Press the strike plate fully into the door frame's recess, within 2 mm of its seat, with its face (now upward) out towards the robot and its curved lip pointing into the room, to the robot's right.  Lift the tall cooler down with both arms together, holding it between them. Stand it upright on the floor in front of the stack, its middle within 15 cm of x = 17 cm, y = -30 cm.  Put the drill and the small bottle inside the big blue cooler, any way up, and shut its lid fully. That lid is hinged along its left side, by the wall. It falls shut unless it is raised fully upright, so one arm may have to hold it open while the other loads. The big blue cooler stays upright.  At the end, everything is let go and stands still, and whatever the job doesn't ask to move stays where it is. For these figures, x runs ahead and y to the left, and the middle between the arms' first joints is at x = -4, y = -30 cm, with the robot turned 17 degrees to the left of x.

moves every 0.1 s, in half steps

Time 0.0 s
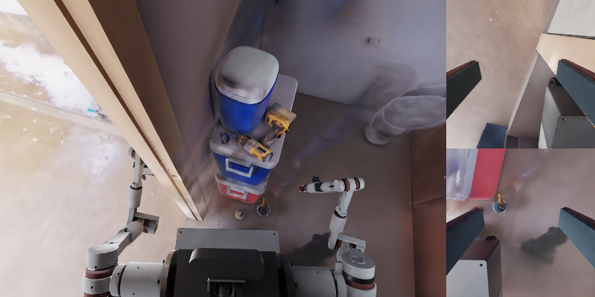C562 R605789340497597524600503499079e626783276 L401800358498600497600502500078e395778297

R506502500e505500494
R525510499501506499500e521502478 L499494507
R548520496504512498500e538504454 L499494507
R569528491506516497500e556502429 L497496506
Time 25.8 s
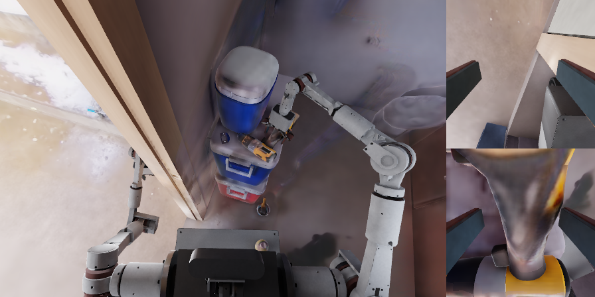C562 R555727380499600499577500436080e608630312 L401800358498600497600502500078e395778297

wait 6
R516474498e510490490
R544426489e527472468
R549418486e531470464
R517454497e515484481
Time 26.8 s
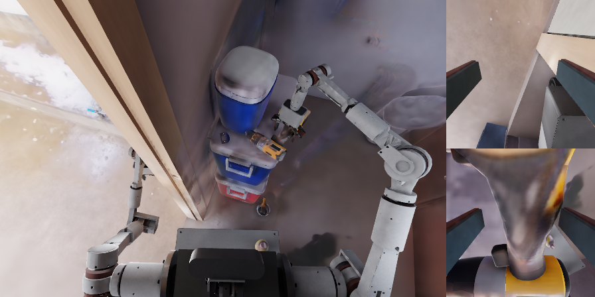C562 R564717377501600498577498436080e612627308 L401800358498600497600502500078e395778297

R500490500
R497498500
R497498500
R496498502
R496498502
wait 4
R517500502e516502498
R564506505500502503490e554510496
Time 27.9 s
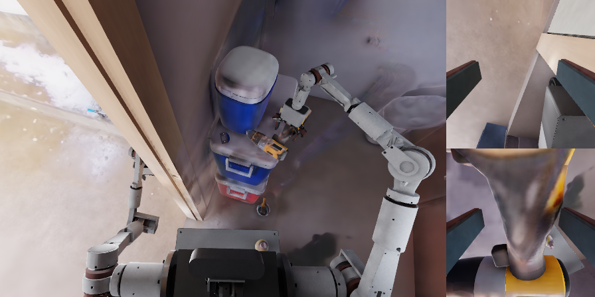C562 R567716378500600499577499437080e616628307 L401800358498600497600502500078e395778297

R621516509500504506490e600522487
R663526505499506507490e632538479
R684536494499506507490e648550466
R683546483499506507490e644558455
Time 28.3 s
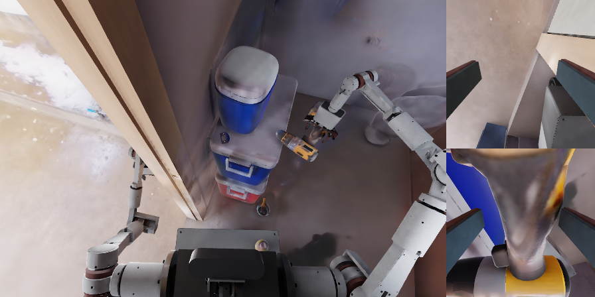C562 R602723378497600499575502434079e642635301 L401800358498600497600502500078e395778297

R665548474499504507490e629558448
R625542472499504507490e598550452
R574528479e558532467
R525510491e522512485
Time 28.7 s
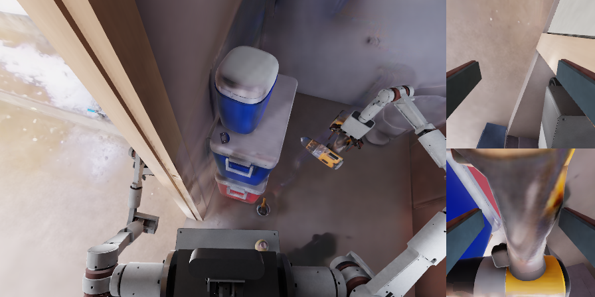C562 R625730373493600498573503432079e660644293 L401800358498600497600502500078e395778297

hold
hold
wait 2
R502508504e501504501
R503530511501500499490e502514510
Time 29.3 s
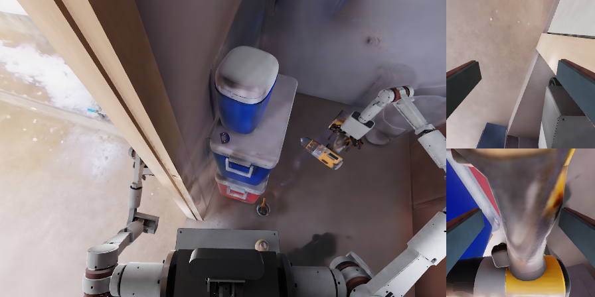C562 R625732373493600498574504433079e660646294 L401800358498600497600502500078e395778297

R508560521501500496490e504528523
R511592527500498494490e501544537
R515620531498498493490e500558544
R516646529497496492490e500574550
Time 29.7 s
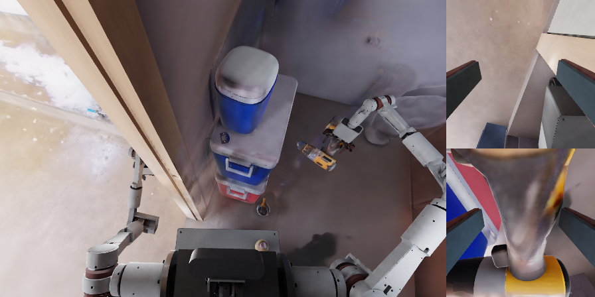C562 R628753380498600499575500434080e660656301 L401800358498600497600502500078e395778297

R518670525498494490490e502588551
R516690515500494492490e503600547
R516706501498492493490e503612541
R515720484498490493490e501624534
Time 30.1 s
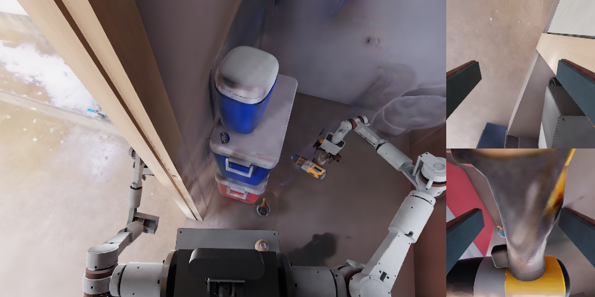C562 R632795384505600500579496439080e661678311 L401800358498600497600502500078e395778297

R514730464498488493490e502632524
R511732444498486493490e500638511
R506732421497486494490e500642497
R500724401496486499490e501640482
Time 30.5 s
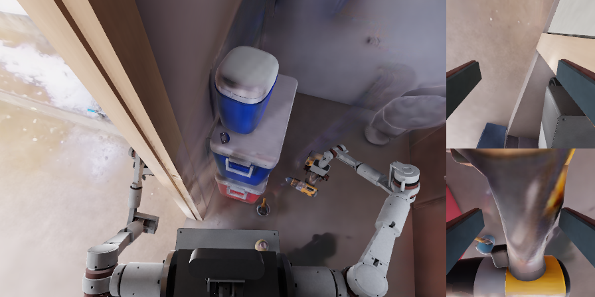C562 R634843372509600501585493448079e661707312 L401800358498600497600502500078e395778297

R496716381497484500490e502636469
R493702364496482502490e500628456
R491682352494484503490e500620448
R488664343494484503490e500608439
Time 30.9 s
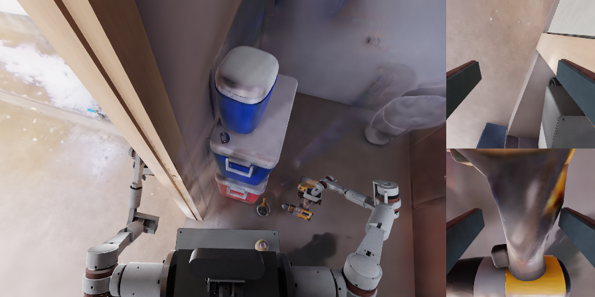C562 R633884345508600501591493460079e661733303 L401800358498600497600502500078e395778297

R485642343496484504490e501596435
R484620345496486507490e501580435
R483600355496488507490e501568438
R488578370496490504490e498556443
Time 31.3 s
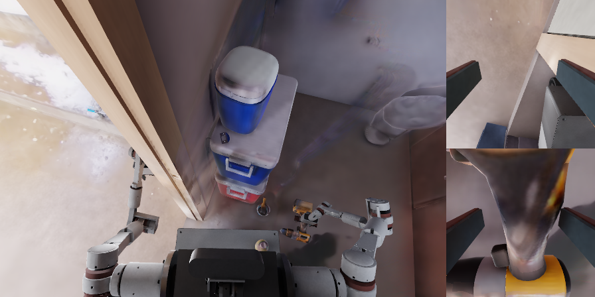C562 R630906318504600500595497469079e661749291 L401800358498600497600502500078e395778297

R488558393496492504490e500542453
R489540421496494504490e500528465
R494522453e499516480
R498506482e501504493
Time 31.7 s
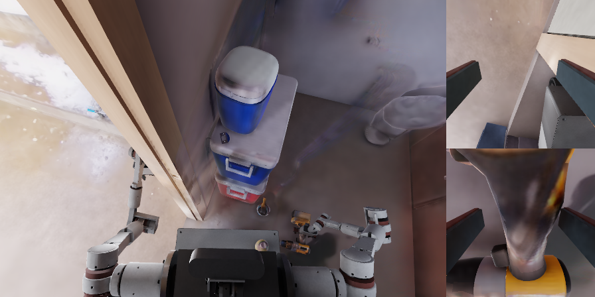C562 R628915301501600499596499473079e661755283 L401800358498600497600502500078e395778297

R500500494
hold
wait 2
R499516499e489512500
R499552499e465538497
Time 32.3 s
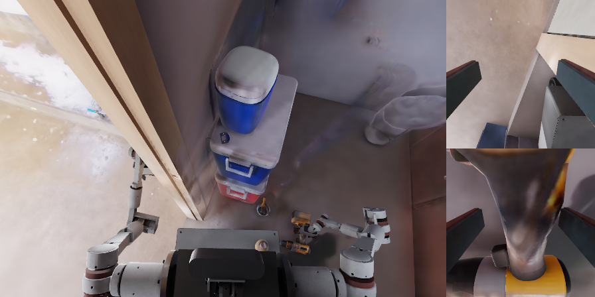C562 R629918301501600499596499473079e659757283 L401800358498600497600502500078e395778297

R500576497e446556493
R500560494e455546493
R497526497e479520496
R499504499
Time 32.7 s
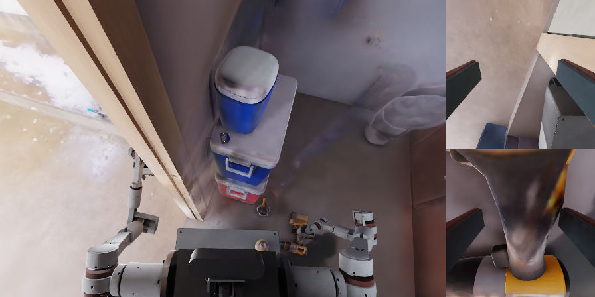C562 R627928301501600499596499473079e652765282 L401800358498600497600502500078e395778297

R500500500
hold
hold
hold
hold
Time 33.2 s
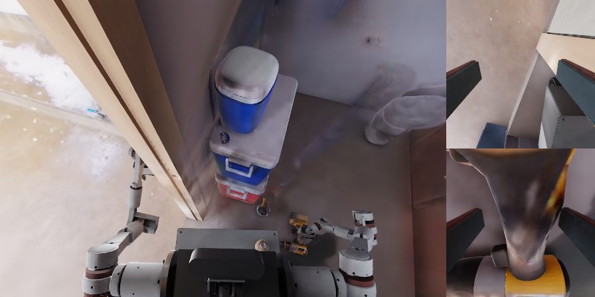C562 R628928301501600499596499473079e652765282 L401800358498600497600502500078e395778297

R500500500500500500514
hold
hold
hold
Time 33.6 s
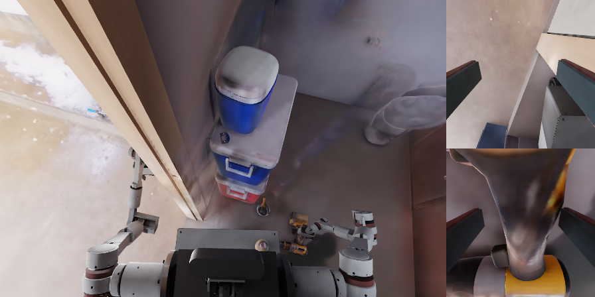C562 R628928301501600499596499473080e652764282 L401800358498600497600502500078e395778297

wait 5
R498496490e504496498
R492488471e514490497
R489482456e520486497
R490484464e517488497
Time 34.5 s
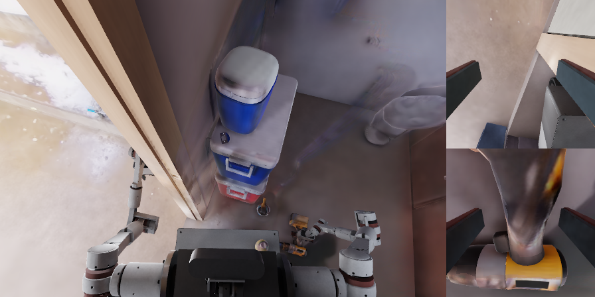C562 R625925296500600499596500472080e655762281 L401800358498600497600502500078e395778297

R497494483e507496498
hold
hold
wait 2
R500496506e501498501
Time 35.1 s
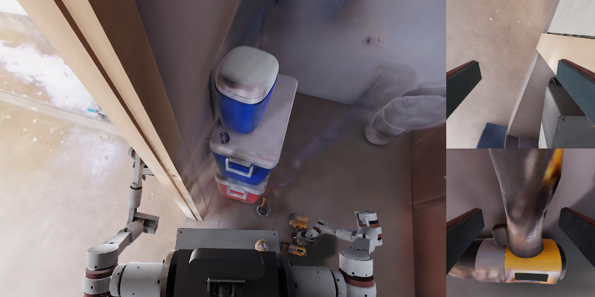C562 R625925294500600499596499473080e656761282 L401800358498600497600502500078e395778297

R498484520499502501500e507490507
R496468540499506501500e512480514
R493452562500510503500e519468518
R487434578499512507500e526458522
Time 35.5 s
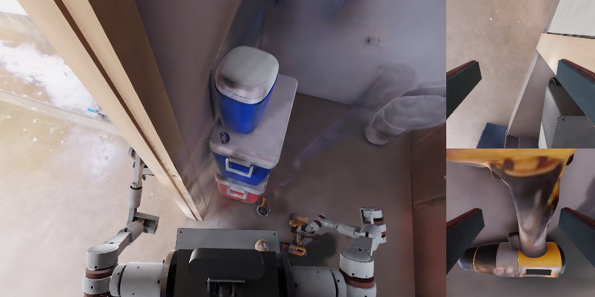C562 R624917304498600497595501468080e659756284 L401800358498600497600502500078e395778297

R480414591498514511500e530448523
R469394600498514514500e533440523
R459374605498510517500e536434523
R445352608498508523500e537426519
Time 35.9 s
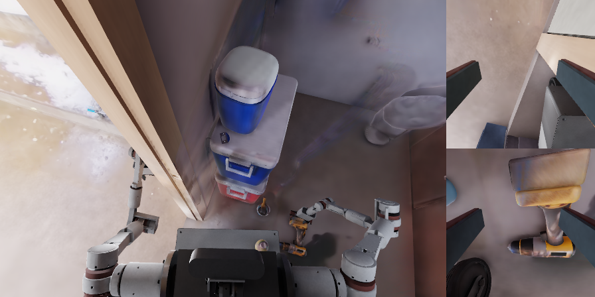C562 R615892324485599495591511459080e666743289 L401800358498600497600502500078e395778297

R434328608499506530500e539420514
R424302601500502535500e541416509
R418280590503496538500e540414502
R413262575507490542500e539414493
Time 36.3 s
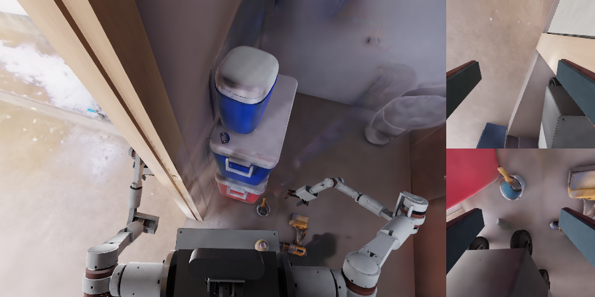C562 R596848343458591494584536460080e674726290 L401800358498600497600502500078e395778297

R415248555508484544500e536418485
R422236534511480544500e533420479
R427230511516476545500e532424472
R439238486517472543500e529430469
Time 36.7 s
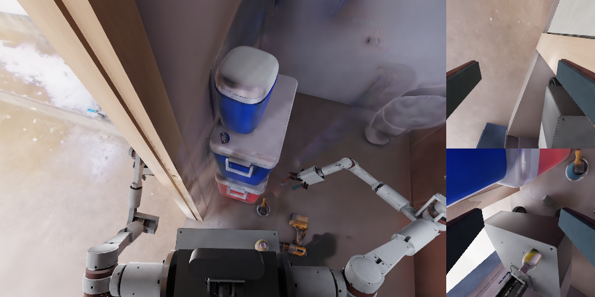C562 R578791347431571490572566478080e681709285 L401800358498600497600502500078e395778297

R449250463517470541500e526438467
R462268447520470538500e523446464
R471292434519472535500e519454463
R482320428518472528500e516460466
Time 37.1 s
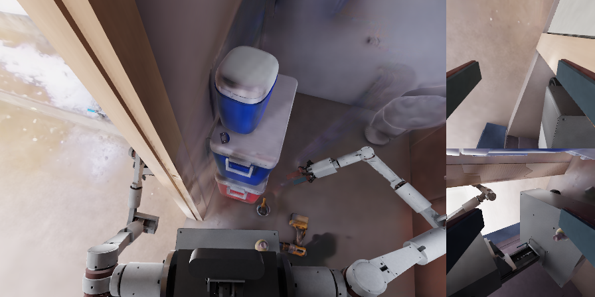C562 R570742334417552480552585503080e686698278 L401800358498600497600502500078e395778297

R491354431516476524500e512468470
R495388441515480519500e510476471
R500422453510486512500e507484481
R501456473504492507500e504492487
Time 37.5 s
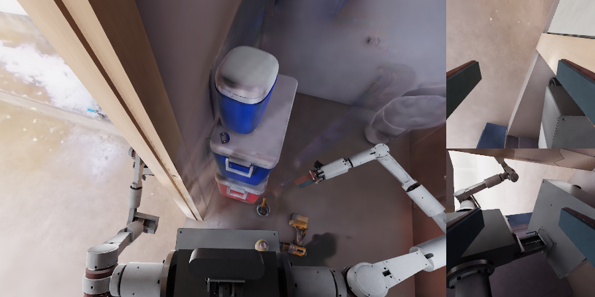C562 R569720323414543473539590517080e688694273 L401800358498600497600502500078e395778297

R500484492e501498496
hold
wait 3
R494500503503500500500e499498504
R478500512511496500500e492496523
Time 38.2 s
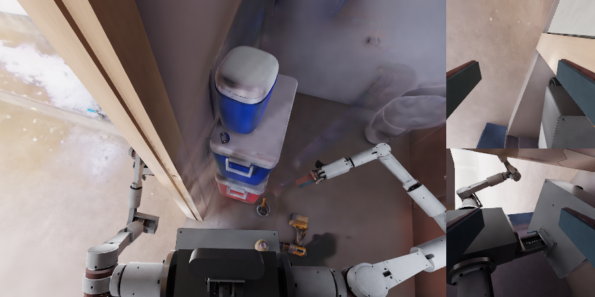C562 R567719323414543473538590520080e687693275 L401800358498600497600502500078e395778297

R455498524520490499500e480490550
R433496533528484499500e466478575
R412498538535480498500e450464591
R395498541542476493500e435444601
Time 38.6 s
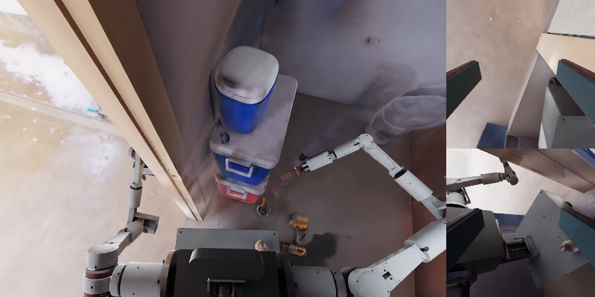C562 R552719331418550474536582545080e679686290 L401800358498600497600502500078e395778297

R387500545549472489500e417422603
R382502543556468484500e401400596
R381506545564466478500e385378581
R390508547569466474500e373364559
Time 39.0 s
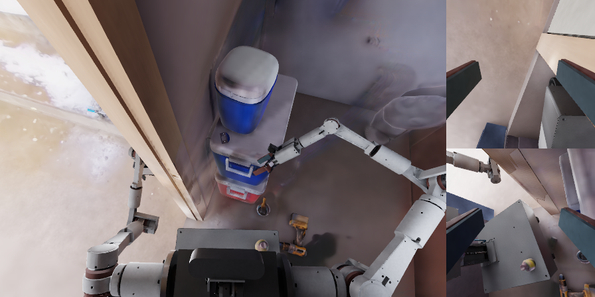C562 R527720342431571484529547583080e657665308 L401800358498600497600502500078e395778297

R400508551570464470500e360356535
R416504561571464465500e355354509
R430496569572466464500e352360482
R447484571570468464500e360374459
